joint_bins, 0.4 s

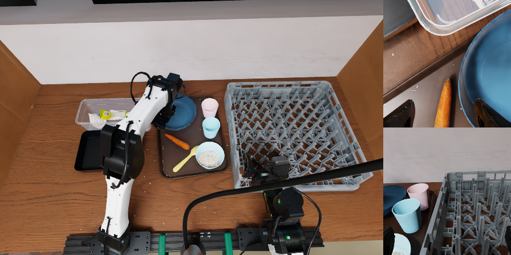R joints 5 1 2 -5 -2 4, 243 -232 200, 99 9 -8, 9 -99 -7, 91. L joints -22 131 118 -77 -14 -85, 436 123 122, 11 23 -97, 89 -45 0, 50. Camera -13 2 849, 50 -1 -87, -3 -100 -1

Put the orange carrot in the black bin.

128 128 128 128 128 128 255 110 127 113 137 133 124 137
